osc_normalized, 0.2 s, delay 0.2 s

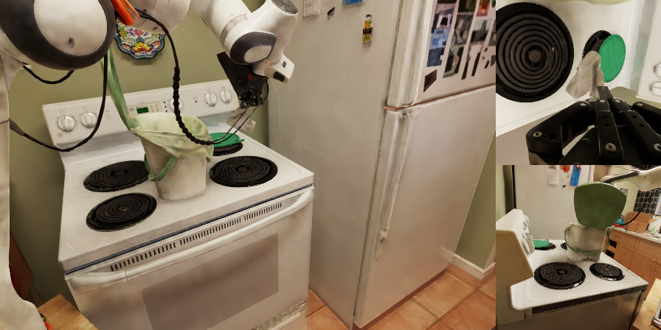R 724 72 242, 28 58 -76, 33 69 65, 3. Camera 5 -461 457, 73 54 -43, 57 -82 -5

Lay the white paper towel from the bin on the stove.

[0.013, 0.003, -0.134, 0.014, -0.007, 0.008, 0.99]
